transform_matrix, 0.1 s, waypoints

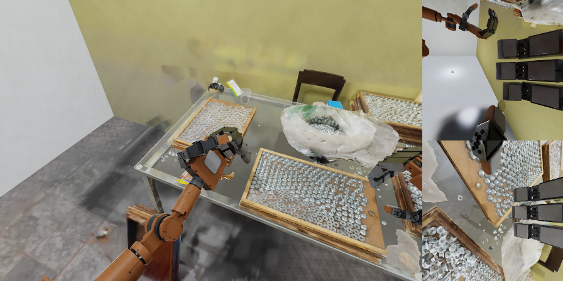R 409 -527 123, 9 5 -99, -91 42 -6, 57, tips -134 -48 135, -158 -114 132, -134 -143 130, -111 -169 117. L 527 -64 255, -45 -56 69, 42 -82 -39, 17, tips -133 66 123, -122 94 117, -90 111 117, -65 134 105. Base. Camera 85 2 649, 74 0 -67, -1 -100 0
right matrix: -0.413 -0.906 0.091 0.409 -0.907 0.418 0.047 -0.527 -0.081 -0.063 -0.995 0.123; gripper: 0.057; thumb: -0.134 -0.048 0.135; index: -0.158 -0.114 0.132; middle: -0.134 -0.143 0.130; ring: -0.111 -0.169 0.117
left matrix: -0.786 0.424 -0.450 0.527 -0.119 -0.818 -0.562 -0.064 -0.606 -0.388 0.694 0.255; gripper: 0.017; thumb: -0.133 0.066 0.123; index: -0.122 0.094 0.117; middle: -0.090 0.111 0.117; ring: -0.065 0.134 0.105
base: 0.000 0.000 0.000

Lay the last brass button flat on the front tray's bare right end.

right matrix: -0.412 -0.907 0.093 0.409 -0.908 0.417 0.046 -0.527 -0.080 -0.066 -0.995 0.123; gripper: 0.056; middle: -0.134 -0.142 0.130; ring: -0.111 -0.168 0.117
left matrix: -0.786 0.424 -0.449 0.527 -0.120 -0.818 -0.562 -0.063 -0.606 -0.388 0.695 0.255; gripper: 0.015; thumb: -0.132 0.065 0.124; index: -0.122 0.093 0.117; middle: -0.089 0.111 0.117; ring: -0.065 0.133 0.105
base: 0.000 0.000 -0.001
